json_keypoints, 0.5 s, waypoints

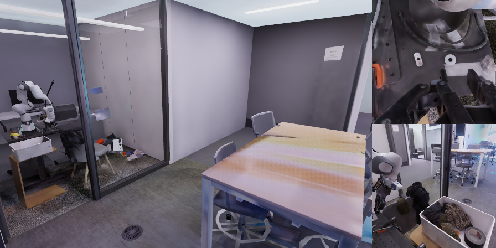R 164 261 239, -49 9 -87, 15 99 1, 32. Camera 3587 -564 1122, -65 71 -27, 74 67 0
{"arm": {"points": [223.2, 251.0, 342.4, 160.0, 235.5, 238.3, 167.8, 286.9, 239.0]}}

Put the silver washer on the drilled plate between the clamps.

{"arm": {"points": [186.9, 255.2, 303.8, 123.7, 239.9, 199.7, 131.4, 291.0, 200.4]}}
